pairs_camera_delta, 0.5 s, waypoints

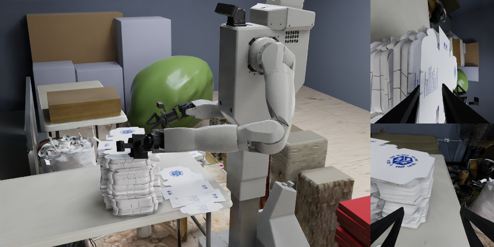R -184 15 2145, -89 42 -18, -34 -34 88, 89. L -237 112 1725, -58 20 79, -9 -98 18, 35. Camera 1009, 0 -94 -34

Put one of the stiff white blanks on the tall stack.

R: position x=+0 y=+0 z=+0 rotation rx=-0.1 ry=+0.0 rz=+0.0 | L: position x=+3 y=+2 z=-21 rotation rx=-3.9 ry=-0.1 rz=+0.2 grip=+3
